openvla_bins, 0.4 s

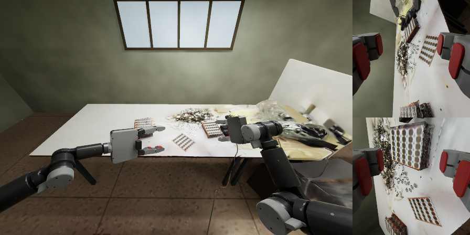R 310 95 861, -14 13 98, 10 99 -12, 105. L -81 119 688, 78 -5 62, -7 98 17, 105. Base. Camera 713, 0 -79 -61

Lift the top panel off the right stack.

128 128 128 128 128 128 255 128 128 128 128 128 128 255 144 132 128
